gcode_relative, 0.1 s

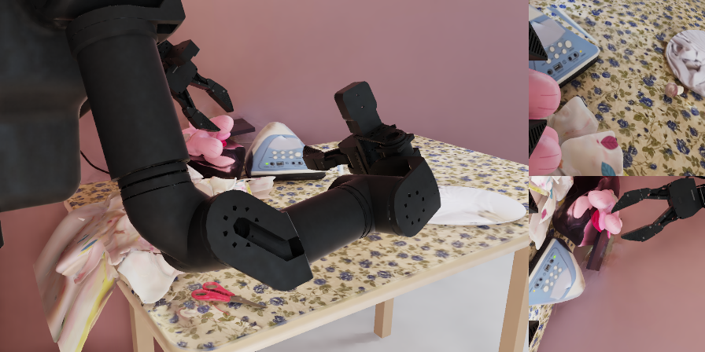R 466 -170 206, 36 92 -12, 86 -29 42, 93. L 467 154 193, 65 -25 -71, -75 -10 -65, 54. Camera -278 -807 455, 64 70 -32, 74 -68 0

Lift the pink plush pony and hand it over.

T1 G91 G1 X0.0 Y0.0 Z0.0 A0.0 B0.0 C0.0 S91.6
T2 G91 G1 X1.5 Y-0.1 Z-1.9
